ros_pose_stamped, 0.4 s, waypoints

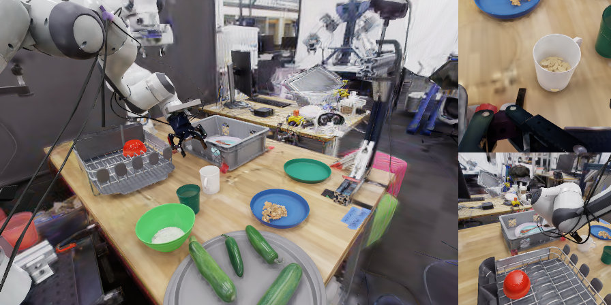R 585 218 126, 5 -72 -69, -100 -1 -6, 88. Camera 235 -523 502, 51 75 -43, 81 -58 -5
pose: {position: {x: 0.5852, y: 0.2179, z: 0.1262}, orientation: {x: 0.646, y: -0.655, z: 0.295, w: 0.256}}
gripper: {position: 0.0883}

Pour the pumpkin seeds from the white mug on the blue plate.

pose: {position: {x: 0.5862, y: 0.2157, z: 0.1243}, orientation: {x: 0.653, y: -0.636, z: 0.299, w: 0.284}}
gripper: {position: 0.0884}
